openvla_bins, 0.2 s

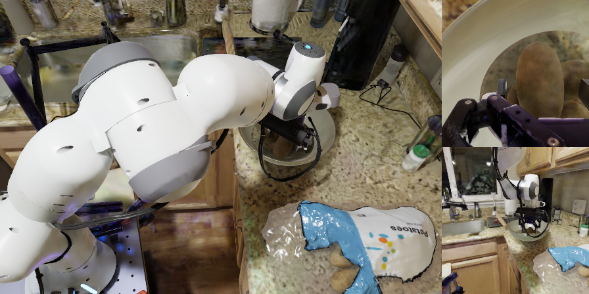R 190 -14 1001, -1 59 81, -80 -49 34, 80. Camera 863, 0 -60 -80

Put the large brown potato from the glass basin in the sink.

128 128 129 129 128 128 232
